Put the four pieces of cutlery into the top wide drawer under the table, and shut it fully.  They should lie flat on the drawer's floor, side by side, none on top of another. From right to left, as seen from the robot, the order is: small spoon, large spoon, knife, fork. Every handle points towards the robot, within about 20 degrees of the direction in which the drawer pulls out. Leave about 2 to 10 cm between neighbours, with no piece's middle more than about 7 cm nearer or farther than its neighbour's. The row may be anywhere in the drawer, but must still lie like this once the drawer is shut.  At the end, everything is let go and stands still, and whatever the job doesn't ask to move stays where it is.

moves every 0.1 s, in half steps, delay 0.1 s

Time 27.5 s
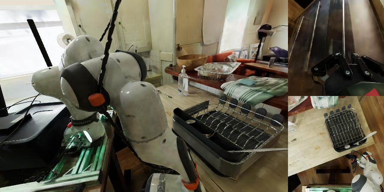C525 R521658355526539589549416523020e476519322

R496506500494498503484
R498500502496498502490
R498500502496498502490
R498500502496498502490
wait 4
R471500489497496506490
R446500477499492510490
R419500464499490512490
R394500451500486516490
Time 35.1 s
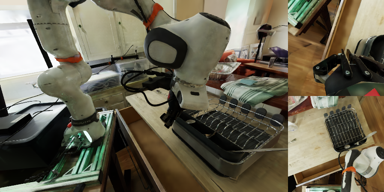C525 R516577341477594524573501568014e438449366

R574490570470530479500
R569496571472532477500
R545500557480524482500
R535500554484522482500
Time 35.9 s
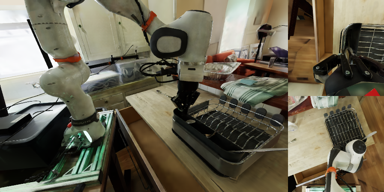C525 R534576354493600506589504545014e437449370

R511512531493506489500
R506516525495504491500
R506518523497502492500
R506520523497502494500
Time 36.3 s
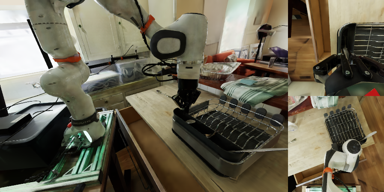C525 R536576357496600502592502540014e437449371

R508522523497502494500
R510524523497500494500
R508520523497500494500
R504516520497498494500
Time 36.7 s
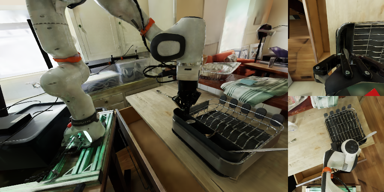C525 R537579358498600501593502538014e438449372

R502510518
R500508518
R500506516
R498506516
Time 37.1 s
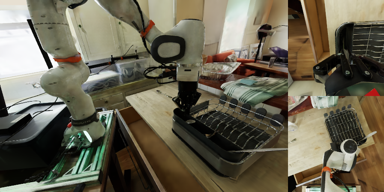C525 R538580358498600500593502537014e439449372

R496504516
R497502510
R497498506
R498496500
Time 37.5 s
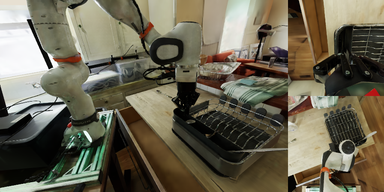C525 R538581360500600499592500539014e439449372

R498494498
R498494498
R498494498
R496496498
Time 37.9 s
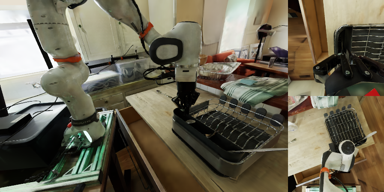C525 R538580360500600499592500539014e439449372

hold
hold
hold
hold
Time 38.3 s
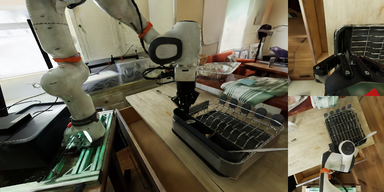C525 R537580360501600499592500539014e438449372

hold
R498506498
R498512498
R498514500
R500518500502500502500
R502522500
R504522500
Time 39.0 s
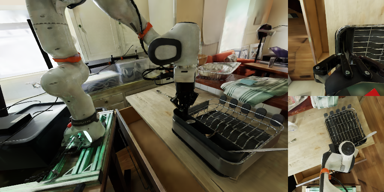C525 R536581360500600499592500539014e438449372

R506526499
R508528499
R510528499
R510530499
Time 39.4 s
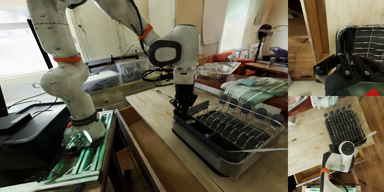C525 R535583360499600499592501539014e439449372

R512530501
R510532501
R508536501
R506538503
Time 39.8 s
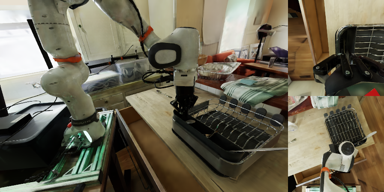C525 R536584360500600499592500539014e441450372

R502540502
R500542502
R498542504
R500500500500500500500
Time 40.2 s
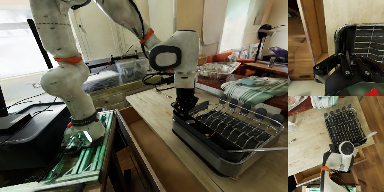C525 R537587360500600499592500539014e442450372

R500500500
hold
hold
hold
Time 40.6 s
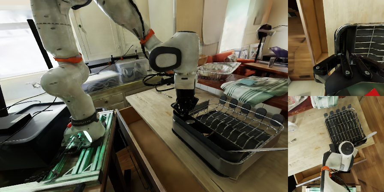C525 R537587360501600499592500539014e443450372

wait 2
R496502502
R495500506502500502500
R493500507
R491500509
R491504509
R491508509
R491514509
R493518509
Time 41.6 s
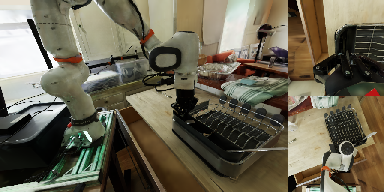C525 R537587360501600499592500539014e443450372

R495522510
R497524508
R499526508
R499530508
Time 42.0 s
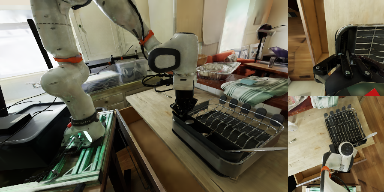C525 R536588360501600499592500539014e443450372

R499528506
R499526506
R499522506
R499520506
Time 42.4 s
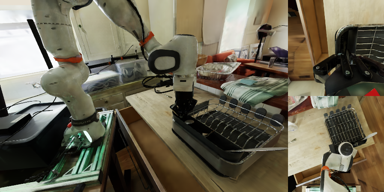C525 R536589360501600498592500539014e444451372

R499520506
R499518506
R500514504
R500508502
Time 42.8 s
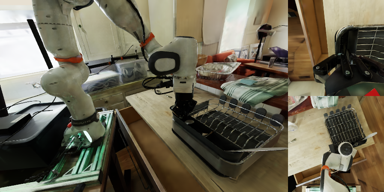C525 R536591361500600499592500539014e445451372

R500504500
hold
R500502500502500502486
R500502500502500502486
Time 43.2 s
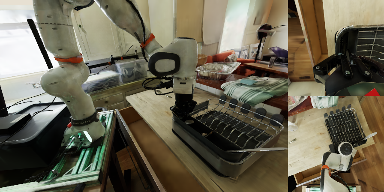C525 R536592361500600499592500538013e445451373

R500500500502498502488
R504496498
R506492499
R508492499
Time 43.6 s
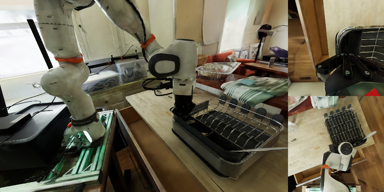C525 R535593361499600500592501538000e446452373

R508492497
R506492497
R506494499
R502496500
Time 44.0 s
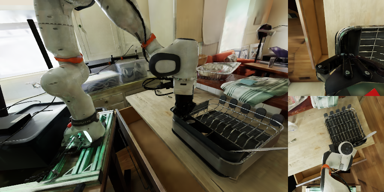C525 R536592361499600500592501539000e446452372

hold
R501476492
R502452484
R502410480
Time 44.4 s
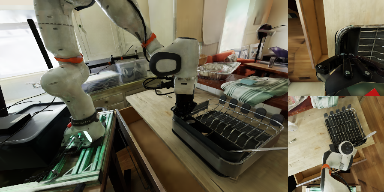C525 R536591360499600500592501539000e445451372

R498374482
R493348487
R489336491
R487382493
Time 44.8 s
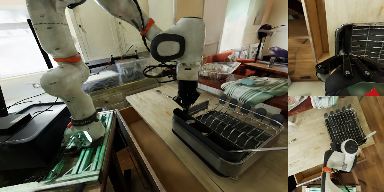C525 R537575359498600502592501539000e437449372

R487432493
R489478491
R491504491
R493510489
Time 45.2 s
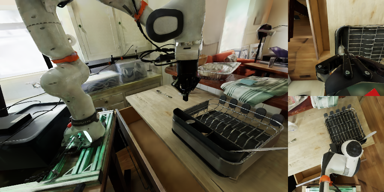C525 R537562359500600502592499540000e428447371

R495510493
R498506496
hold
hold
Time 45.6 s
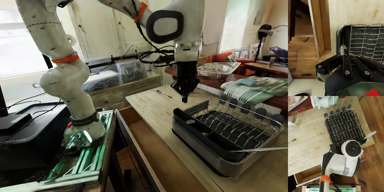C525 R535563358498600500592501540000e428447371

hold
hold
hold
R503526506500500498514
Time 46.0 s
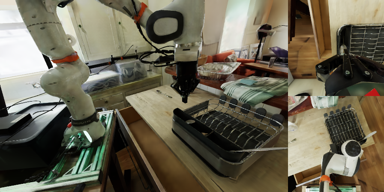C525 R536563358499600500592501539000e429447371

R503550512500500498505
R502570516500500498508
R504574519
R506566521
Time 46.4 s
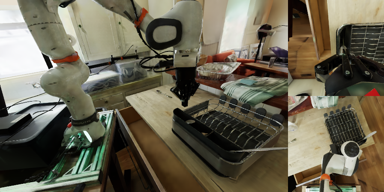C525 R536569358500600499592500539008e431447371

R506542519
R506530517
R505524515
R505524515
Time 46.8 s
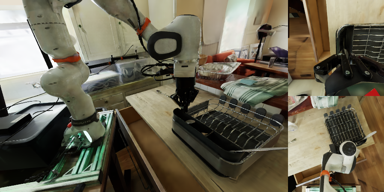C525 R536577359500600499592501539011e435448372

R502524516
R502520516
R502520516
R505520515
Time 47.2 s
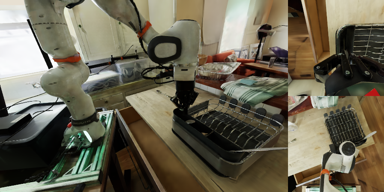C525 R536580359500600498592501539011e437449372

R505520515
R503516514
R503512514
R503506514
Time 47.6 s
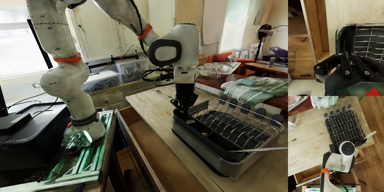C525 R536582359500600498592501539011e439449372

R503502514
R503502514
R503502514
R503502512
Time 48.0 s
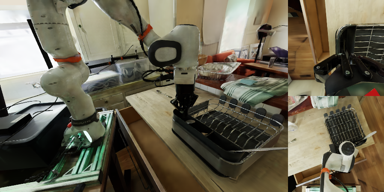C525 R536582360500600499592501539011e439449372

R501502508
hold
hold
hold
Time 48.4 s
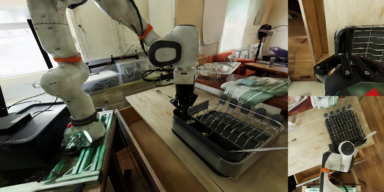C525 R536583361500600500592500538011e439449372

hold
R500504498
R500510498
R500516498
R500520498
R500520498
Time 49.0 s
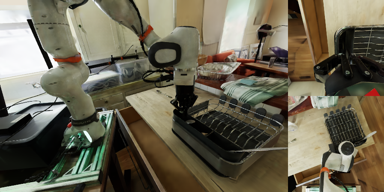C525 R536584361500600500592500538011e440450372

R500520498
R500520498
R500518498
R500518498
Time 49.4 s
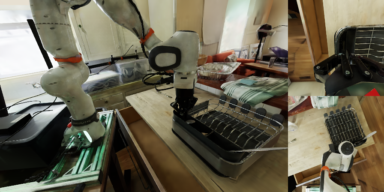C525 R536587361500600500592500538011e442450372

R500518496
R502518496
R503520494
R503520494
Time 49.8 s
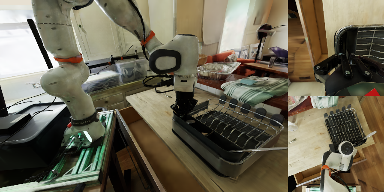C525 R536590361500600500592500538011e444451372

R503520492
R501514492
R501506492
R501502494
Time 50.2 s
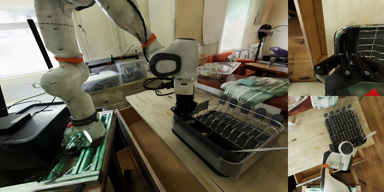C525 R537592361500600500592500538011e446452372

R501498494
R501498494
R501498494
R501498494
R501498494
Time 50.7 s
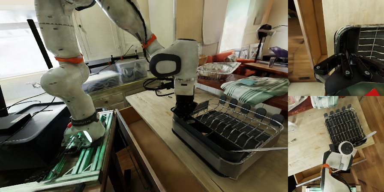C525 R537593361500600500592500539011e447452372

R501498494
R500498496
hold
hold
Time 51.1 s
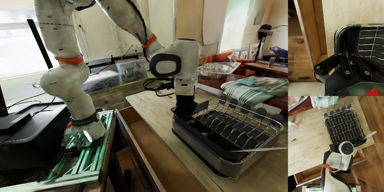C525 R537593360500600500592500539011e447452372

hold
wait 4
R498500500502500502489
R498500500502500502489
R498500502502500502491
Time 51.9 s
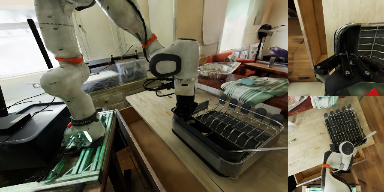C525 R537592360500600500592500539007e447452372

R500500502500500502495
R500500504500500500495
R500500504500500500495
R500500504
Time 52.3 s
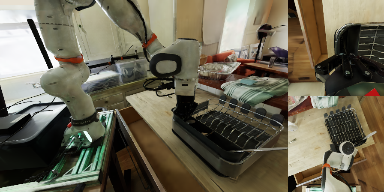C525 R537592360500600500592500539005e446452372

R500500504
R500500504
R500500504
R498502504
R498502502
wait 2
R499476494
R500452484
R498408484
R498368482
R496340481
R496326480
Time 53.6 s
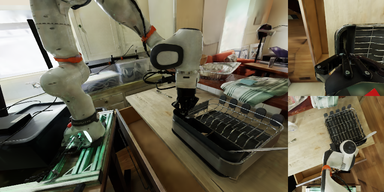C525 R537582360498600502592501539005e441450372

R494370479
R496420481
R498468482
R500494482
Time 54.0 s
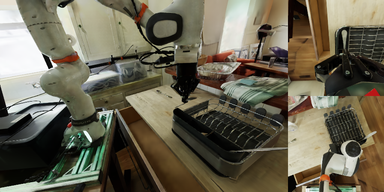C525 R536564359500600502592499540005e429447372

R502502482
R504502482
R504502484
R505500488
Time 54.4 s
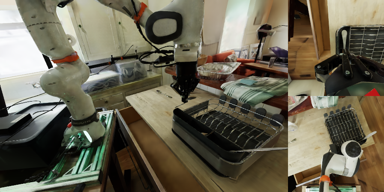C525 R536563358500600501592500540005e428447371

R505500492
R506500497
R506500501
R506500501
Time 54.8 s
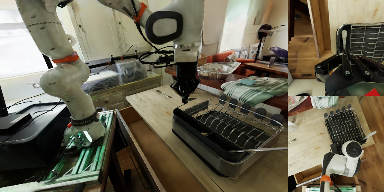C525 R536564357499600500592500539005e428447371

R506500501
R504500502
hold
hold
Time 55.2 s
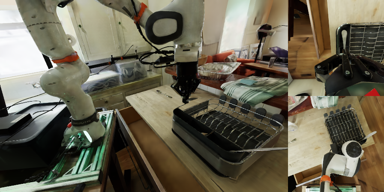C525 R536563357500600500592500539005e428447371

hold
R489504527508498505495
R477510554515496508495
R464514579523494512495
R453518592529490515495
R448518595531488515495
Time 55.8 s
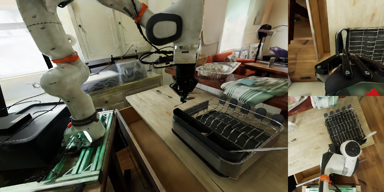C525 R535565363498600505592500539005e429447372

R446516595531488515495
R446518595531488515495
R446520597531490515495
R446524595529490513495
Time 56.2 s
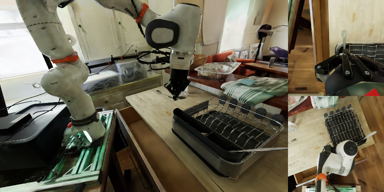C525 R529568375491598518591501542005e429447372

R447530593529490513495
R449536589527490513495
R449540587527492513495
R452546584525492511495
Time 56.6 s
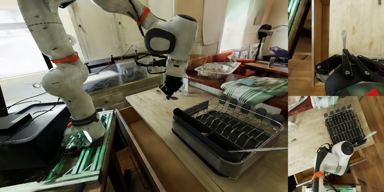C525 R523573387484595528589501545005e431447373

R454550582525494511495
R458556576523494508495
R463560573520496506495
R467566569518498504495
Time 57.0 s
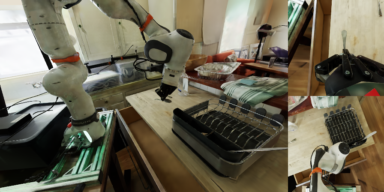C525 R517580398478590537588502547005e436448375

R467568567516498504495
R467570567516498504495
R469570565516498504495
R470572563516498504495
